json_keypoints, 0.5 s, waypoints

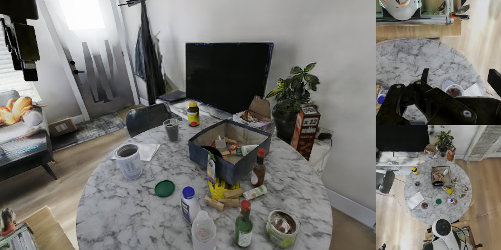R 237 119 531, -21 16 -96, 6 99 15, 88. Camera 158 -406 587, 66 58 -47, 62 -78 -8
{"arm": {"points": [262.1, 99.5, 646.5, 233.5, 65.6, 522.6, 239.8, 172.4, 539.2]}}

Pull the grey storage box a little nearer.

{"arm": {"points": [307.9, 70.4, 614.8, 278.0, 44.9, 489.2, 327.8, 139.7, 504.7]}}
